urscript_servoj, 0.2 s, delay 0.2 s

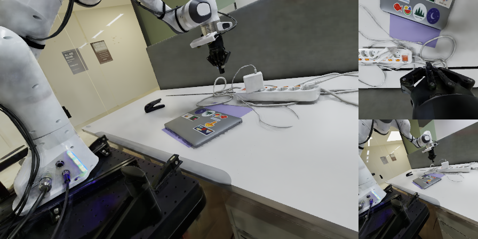R joints -3 46 -3 -80 2 126 -4, 730 -71 151, 0 -2 -100, 5 100 -2, 0. Camera -30 -608 320, 57 74 -35, 68 -67 -31
servoj([-0.0534, 0.8074, -0.0478, -1.3891, 0.0269, 2.1999, -0.0611])
rq_move(255)

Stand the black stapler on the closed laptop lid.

servoj([0.0087, 0.6554, -0.0305, -1.6215, 0.0384, 2.2776, 0.0591])
rq_move(209)
